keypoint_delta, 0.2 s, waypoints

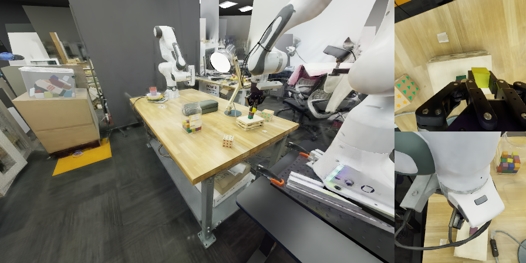R 347 312 824, 0 100 1, -97 0 -25, 26. Camera 461, -1 49 87, 100 3 0

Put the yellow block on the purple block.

R508491524474499495524499505
